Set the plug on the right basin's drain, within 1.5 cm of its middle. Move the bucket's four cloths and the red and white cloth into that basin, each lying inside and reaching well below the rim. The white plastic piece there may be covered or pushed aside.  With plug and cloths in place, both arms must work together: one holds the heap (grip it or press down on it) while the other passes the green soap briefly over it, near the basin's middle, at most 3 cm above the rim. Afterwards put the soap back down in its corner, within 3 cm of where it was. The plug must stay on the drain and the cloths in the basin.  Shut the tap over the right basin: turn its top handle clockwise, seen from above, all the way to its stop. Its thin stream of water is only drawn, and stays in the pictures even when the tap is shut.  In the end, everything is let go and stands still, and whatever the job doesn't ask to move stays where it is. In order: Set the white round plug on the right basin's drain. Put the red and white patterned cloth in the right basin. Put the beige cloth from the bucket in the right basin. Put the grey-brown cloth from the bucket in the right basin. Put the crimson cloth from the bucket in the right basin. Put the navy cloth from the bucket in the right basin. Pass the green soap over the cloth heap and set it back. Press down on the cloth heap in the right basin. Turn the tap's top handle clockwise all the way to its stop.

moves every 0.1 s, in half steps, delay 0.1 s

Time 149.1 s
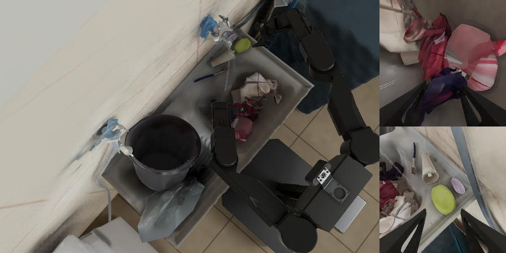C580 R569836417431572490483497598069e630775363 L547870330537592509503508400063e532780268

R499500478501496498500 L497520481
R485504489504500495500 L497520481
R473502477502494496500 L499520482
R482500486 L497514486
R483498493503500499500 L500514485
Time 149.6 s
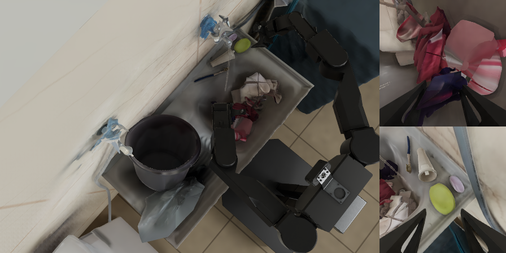C580 R570837417434575494485494599069e641773366 L548873328537593509503508400063e531783267

R482498492503500497500 L500514485
R482500486504498495500 L503518484
R486498496506500496500 L503518484
R488498493504500495500 L506518485
R489498500505502493500 L507520483
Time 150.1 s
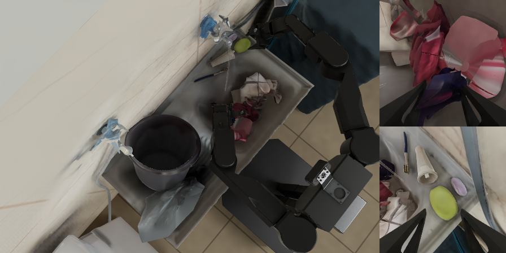C580 R566839415437578497486492599069e641773366 L548876328536593509504508400063e531785267

R487496494503500497500 L508522482e489522484
R487496499506500496500 L511522481e489524484
R489494495 L511514485
R494490498 L505504489
R496490500 L502502490
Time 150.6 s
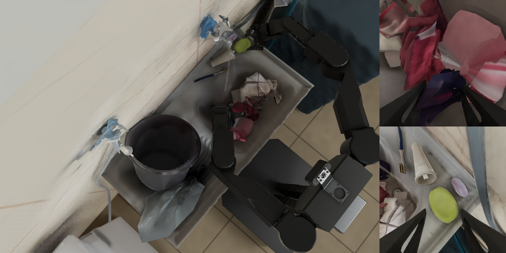C580 R565840415439579500487490599069e641773366 L549879327537593509505508400063e530788265

R497490503 L502502490
R498494504 L502502490
L501502492
L502502494
L502504496
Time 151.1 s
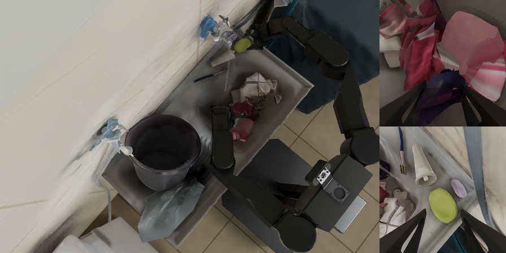C580 R565839415439579500486489598069e641773366 L549879326537592509504508400063e530788265

L502502496
hold
hold
hold
hold
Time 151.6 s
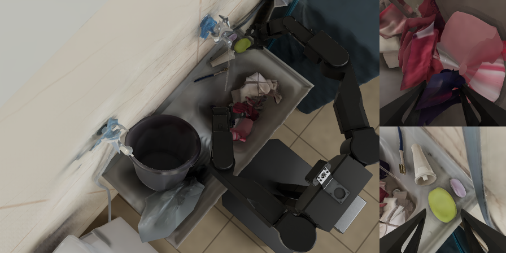C580 R565839415439580501487489599069e641772366 L549879326537592509504508400062e530788265

hold
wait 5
R500502500500500500516 L500498500500500500517
R500502500500502500516 L498494499500500500517
R491520500500502500510 L500468500503500499510
R478538495 L512438503
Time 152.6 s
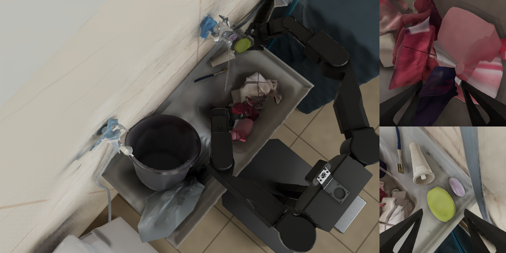C580 R565839416439579502488488599083e640773366 L548880323537593507505505400078e528788263

R476558496 L528424506509498500500
R475570491 L532420512515494505500
R490546498 L529446508511500500500
R502522505 L532472503514494504500
R507508503 L533482505519482512500
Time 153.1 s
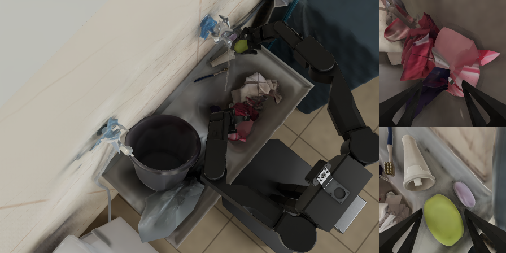C580 R559848415439579501487489598084e630778363 L549871321528595515514511402078e520787253

R507506503 L548486490519486506500
R507506503 L549498487514490502500
R506506502 L548494495513492501500
R506506502 L533484505509496500500
R504506500 L526482505507498499500
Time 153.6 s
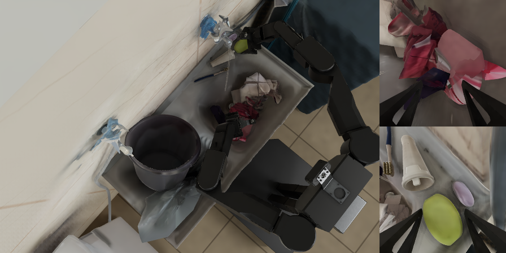C580 R559848415439579501487488599084e630778363 L556872317520594527524522406078e516793245

R503506497 L520486509510492502500
R502504496 L527490503510492502500
R498502495 L530492500510494502500
R497500497 L529486504511494500500
L521484507507498499500
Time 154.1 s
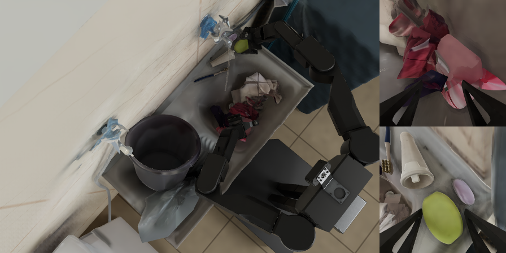C580 R560848415439579501487489599084e631778363 L558873316512593534532529410078e515796242

L513484510
L506482516
L506482516
L506482516
L508486512
L508490508
